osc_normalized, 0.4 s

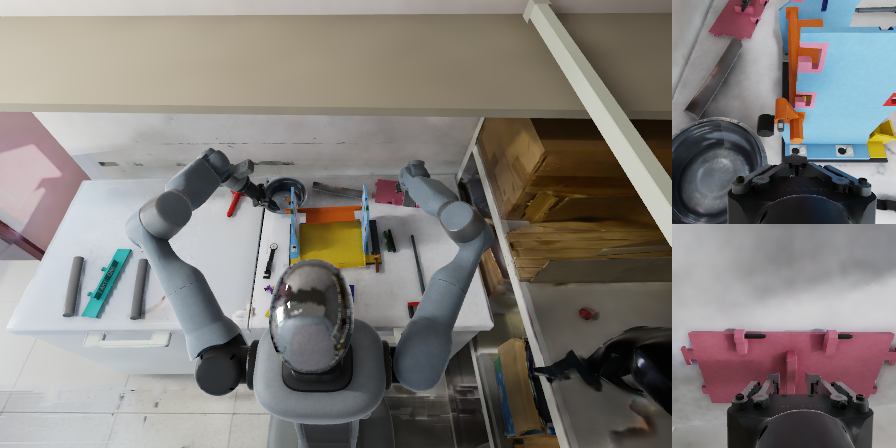R 763 -317 28, 49 -7 -87, 15 99 1, 31. L 599 184 136, 3 -56 -83, -100 -4 -1, 0. Camera -174 -43 1177, 56 1 -83, 1 -100 -1

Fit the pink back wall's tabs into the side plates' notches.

[0.016, -0.005, -0.039, 0.000, 0.002, 0.001, 0.46, 0.000, 0.000, 0.000, 0.000, 0.000, 0.000, 1.00]
